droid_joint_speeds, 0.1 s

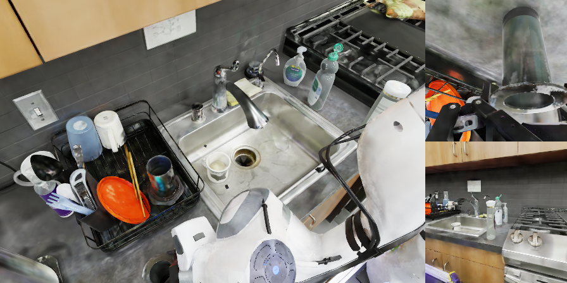R joints 35 4 21 -136 -61 165 75, 318 509 236, 45 31 -84, -60 80 -2, 82. Camera 134 514 875, 51 -37 -78, -59 -81 0

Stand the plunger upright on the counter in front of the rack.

[0.00, 0.00, 0.00, 0.00, 0.01, -0.01, -0.01, 0.47]
